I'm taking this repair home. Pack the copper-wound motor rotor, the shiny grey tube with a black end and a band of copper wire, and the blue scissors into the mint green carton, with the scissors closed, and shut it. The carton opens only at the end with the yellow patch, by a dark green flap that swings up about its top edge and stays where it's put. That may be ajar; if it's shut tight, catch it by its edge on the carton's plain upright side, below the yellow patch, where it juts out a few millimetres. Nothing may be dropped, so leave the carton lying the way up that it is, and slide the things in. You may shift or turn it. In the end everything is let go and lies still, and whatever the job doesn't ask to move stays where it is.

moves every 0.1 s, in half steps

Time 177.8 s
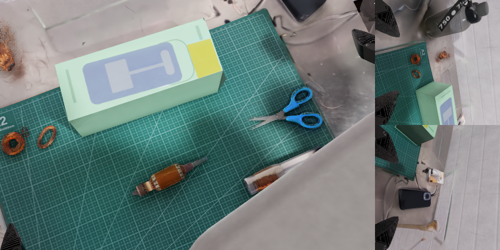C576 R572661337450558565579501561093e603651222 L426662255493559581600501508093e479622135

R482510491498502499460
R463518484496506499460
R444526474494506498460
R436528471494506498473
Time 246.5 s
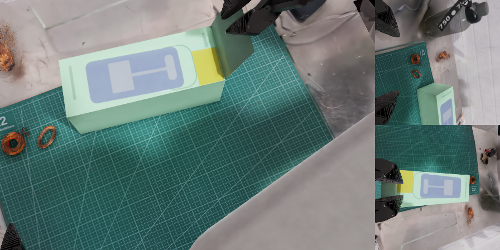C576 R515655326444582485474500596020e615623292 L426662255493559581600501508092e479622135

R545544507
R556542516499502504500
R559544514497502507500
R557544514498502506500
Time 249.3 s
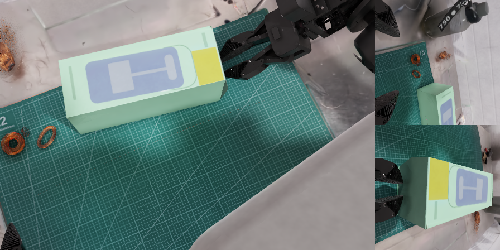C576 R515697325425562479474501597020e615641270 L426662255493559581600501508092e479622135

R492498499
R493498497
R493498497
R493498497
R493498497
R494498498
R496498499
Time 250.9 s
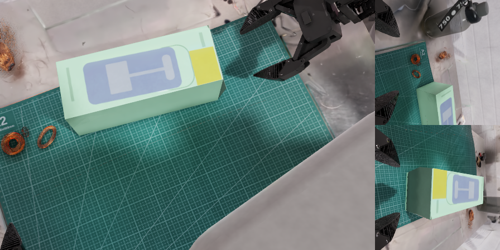C576 R527685328423560479473500596085e623636270 L426662255493559581600501508092e479622135

R557450518501502498511
R545462516
R528484506
R517496507
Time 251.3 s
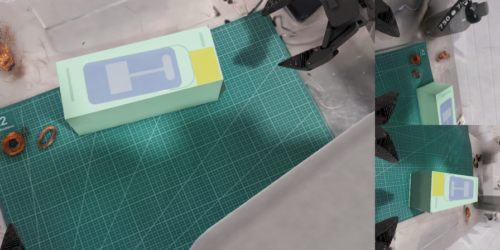C576 R533679330423561480474499596093e627633270 L426662255493559581600501508092e479622135

R509504504
R507502503
R507502503
R509502504
R507502503
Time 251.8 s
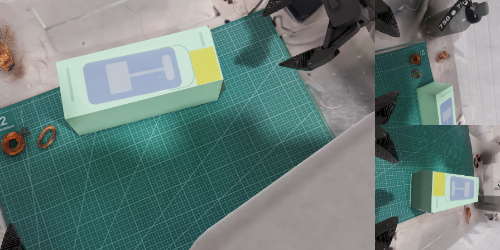C576 R533679330423561480474500597093e628633270 L426662255493559581600501508092e479622135

R504502501
hold
hold
hold
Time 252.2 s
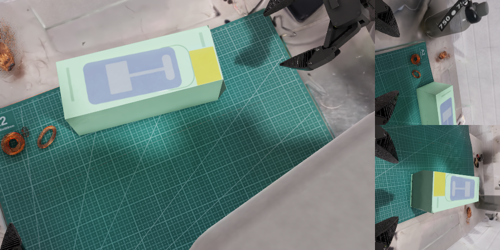C576 R534679330423561480474500597093e628633270 L426662255493559581600501508092e479622135

hold
hold
hold
hold
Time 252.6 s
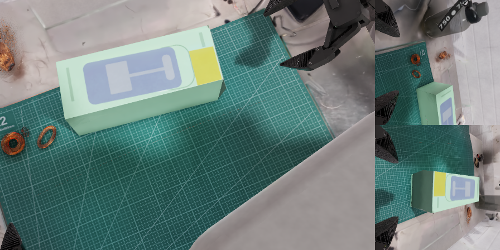C576 R534679330424561480474500597093e628633270 L426662255493559581600501508092e479622135

hold
hold
hold
hold
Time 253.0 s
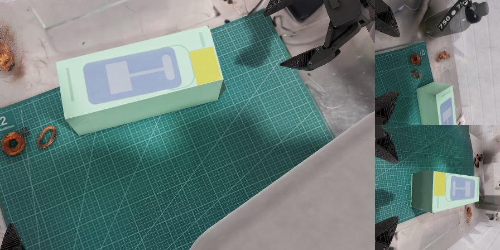C576 R534679330424561480474500597093e628633270 L426662255493559581600501508092e479622135

done
